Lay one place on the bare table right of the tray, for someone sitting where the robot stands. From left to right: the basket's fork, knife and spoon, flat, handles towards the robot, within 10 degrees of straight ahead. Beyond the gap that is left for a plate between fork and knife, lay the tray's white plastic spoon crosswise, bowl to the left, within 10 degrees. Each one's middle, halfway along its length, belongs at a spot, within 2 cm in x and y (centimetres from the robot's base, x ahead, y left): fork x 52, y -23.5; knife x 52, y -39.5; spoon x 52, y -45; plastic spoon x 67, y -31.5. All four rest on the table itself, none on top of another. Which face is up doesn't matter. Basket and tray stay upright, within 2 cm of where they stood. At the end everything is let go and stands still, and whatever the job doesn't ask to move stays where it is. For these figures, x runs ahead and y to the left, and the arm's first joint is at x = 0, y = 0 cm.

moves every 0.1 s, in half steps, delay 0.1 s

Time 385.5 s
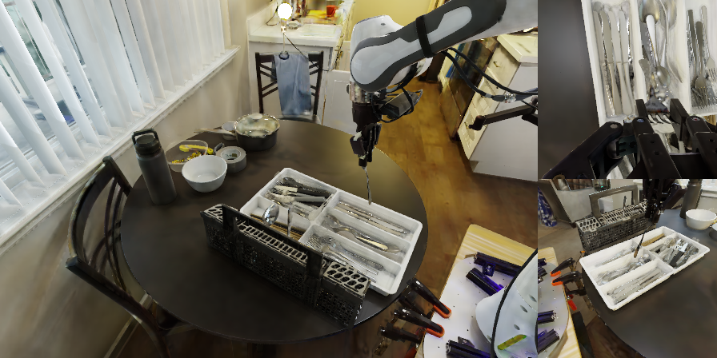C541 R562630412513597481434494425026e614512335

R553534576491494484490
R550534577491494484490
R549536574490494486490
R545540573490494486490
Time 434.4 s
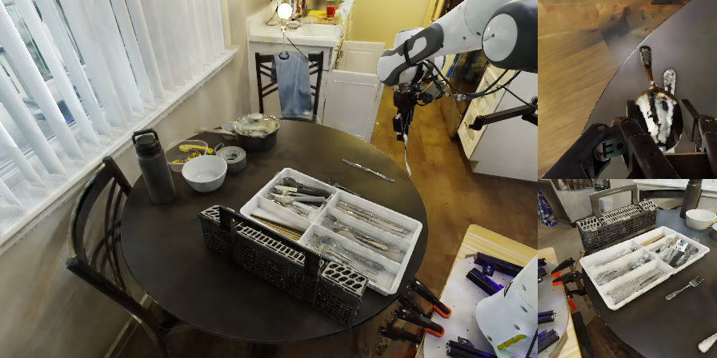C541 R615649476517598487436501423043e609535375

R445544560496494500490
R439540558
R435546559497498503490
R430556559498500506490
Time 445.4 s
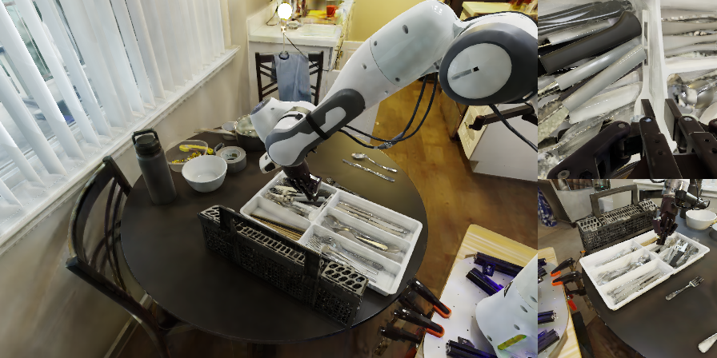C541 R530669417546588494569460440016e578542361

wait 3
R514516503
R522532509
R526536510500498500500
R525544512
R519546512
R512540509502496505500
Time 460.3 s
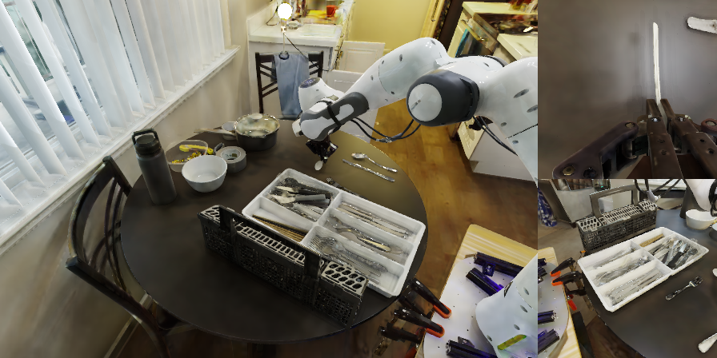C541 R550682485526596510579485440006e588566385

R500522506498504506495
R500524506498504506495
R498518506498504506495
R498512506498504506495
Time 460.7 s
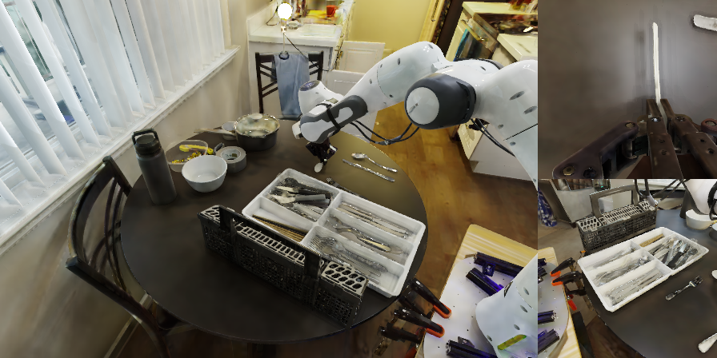C541 R550685485526596510579485440006e588567386

R498508506500504506495
R499504504500504506495
R499504504499504504495
hold
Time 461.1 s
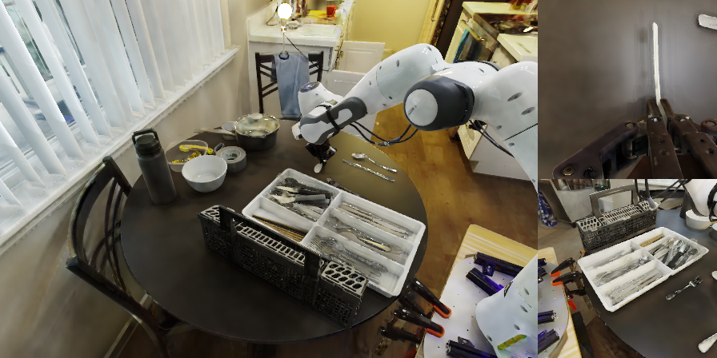C541 R549686485525596511579486440006e587568386

hold
hold
hold
hold
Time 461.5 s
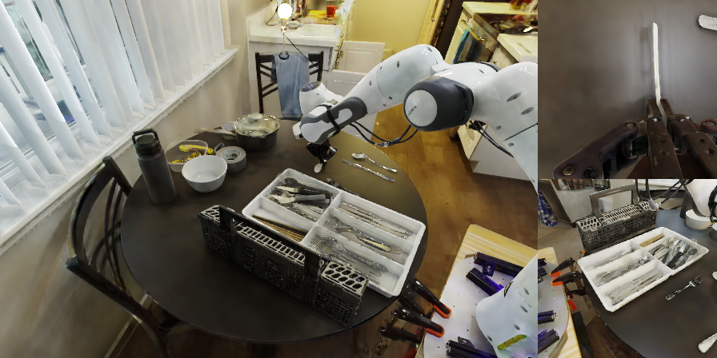C541 R550686486525596510578486439006e588569387

R497498497
R498498495
R500498496
R500498496
R501498496
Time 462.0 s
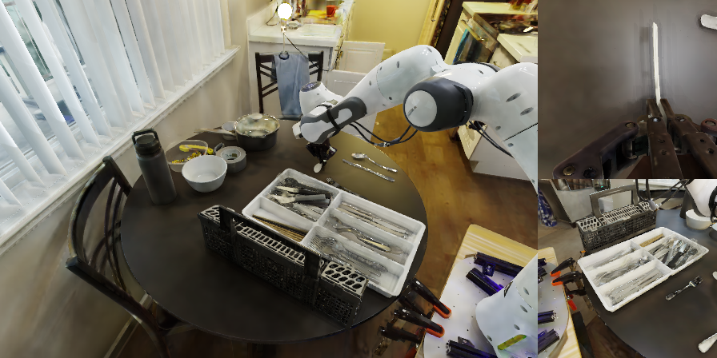C541 R549686486524597510578487439005e588569387

R501498496
R503498497
R503498497
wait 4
R500498500500498500514
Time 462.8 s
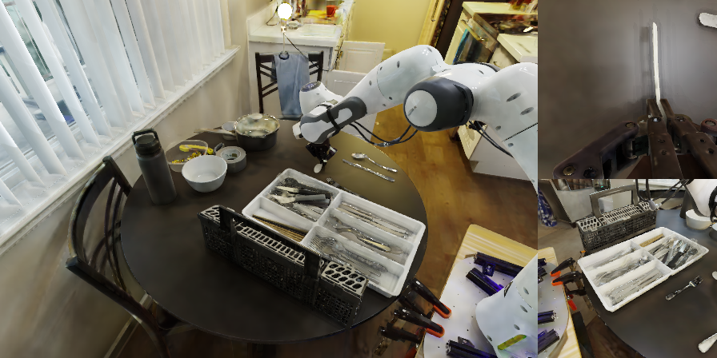C541 R549686486524597509578486439005e588569387

R500498500500498500513
R500498500500500500512
hold
hold
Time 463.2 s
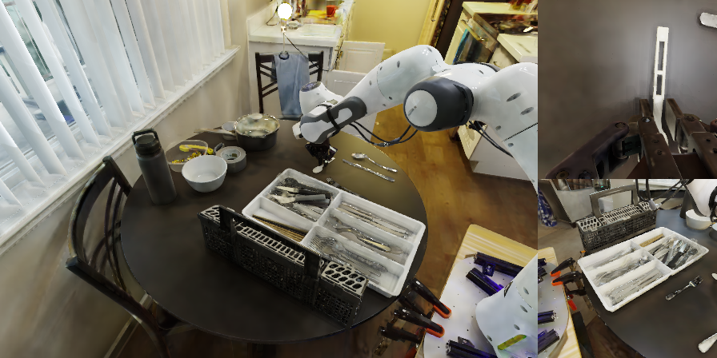C541 R549686486524597509578486439019e588569387

hold
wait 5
R501466498
R501434498
R511402493
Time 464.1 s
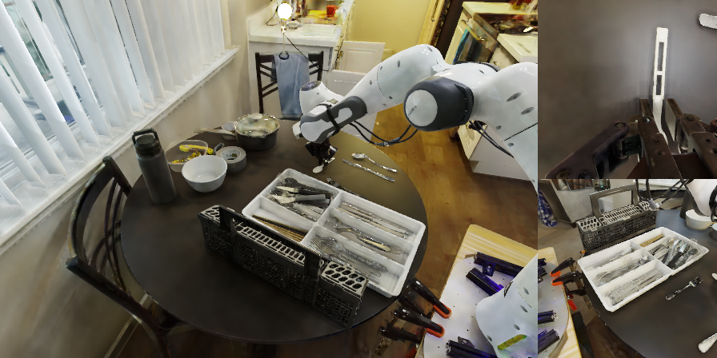C541 R549685486524597509578486439018e588568387

R520382486
R540374473
R558374460
R568376451
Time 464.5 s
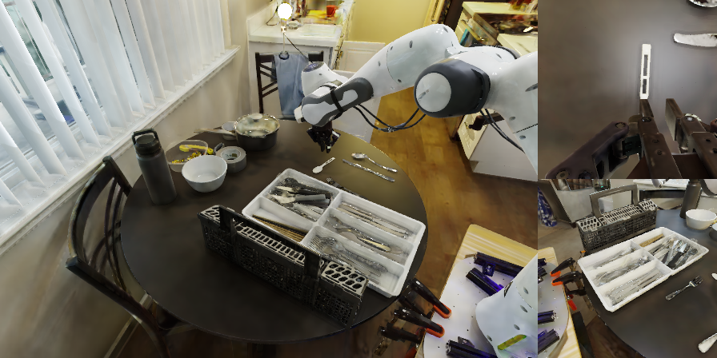C541 R551668487524596510578487438018e590559384

R574376445
R576376441
R575378439
R554416448
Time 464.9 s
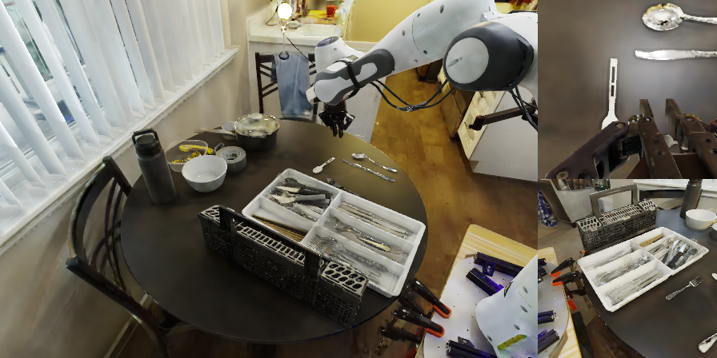C541 R561649484525596510577486438018e596544378

R533454457
R515490467
R505510476
R504514484
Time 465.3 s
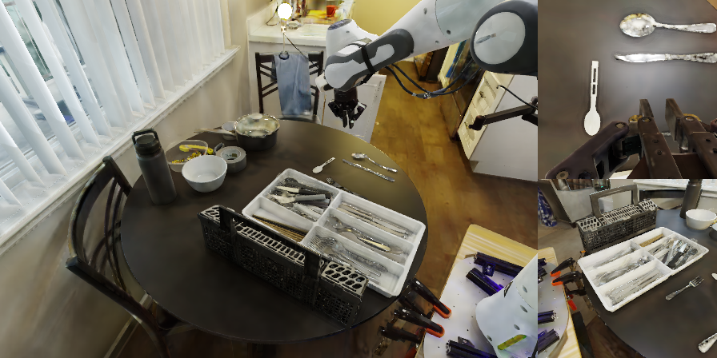C541 R566640479525596510578486438018e600535372

R503508493
hold
R498494506
R500492506
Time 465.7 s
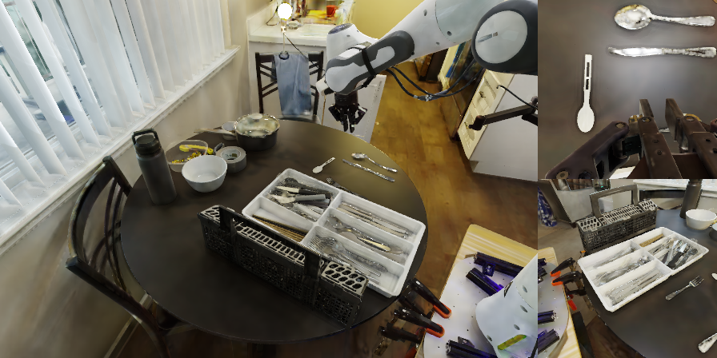C541 R566642477525597508578485439018e600535372

R500496506
hold
hold
hold
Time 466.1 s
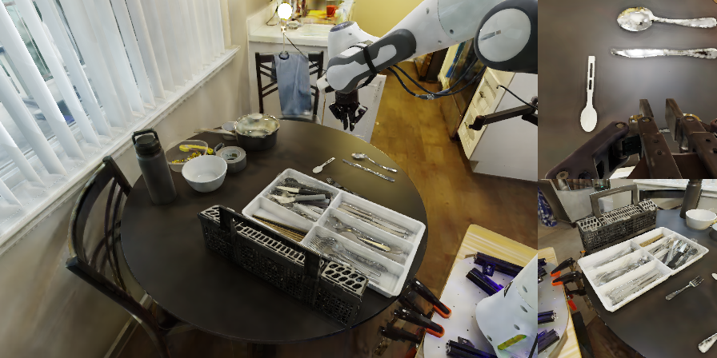C541 R566641478524597509578486439018e601534371

hold
hold
hold
hold
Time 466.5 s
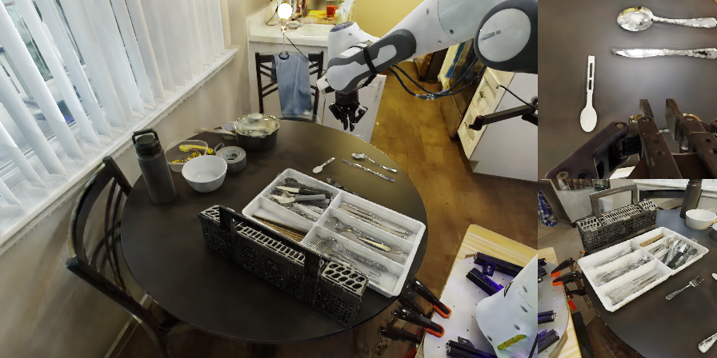C541 R566641478524597509578486439018e601534371

hold
hold
hold
hold
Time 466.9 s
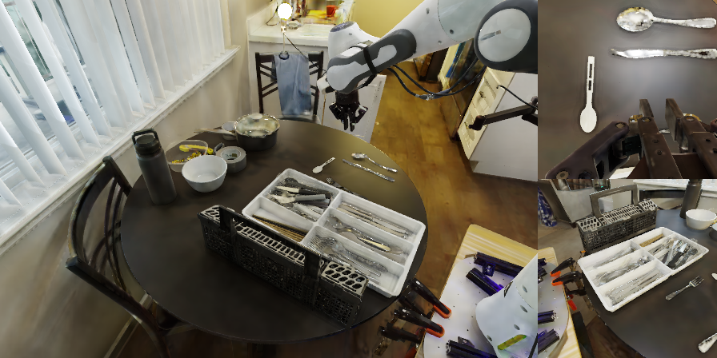C541 R566641478524597509578486439018e601534371

hold
hold
hold
hold
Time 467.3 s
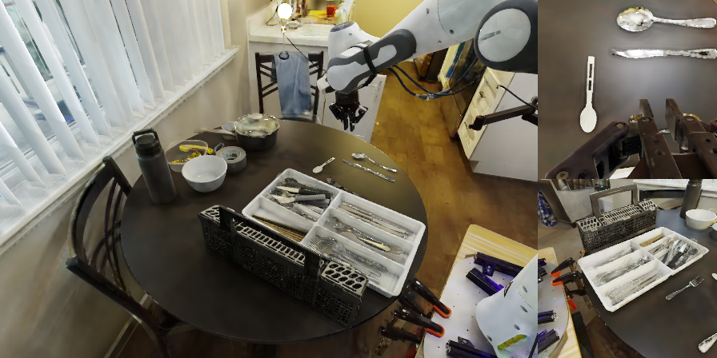C541 R566641478524597509578486439018e601534371

done
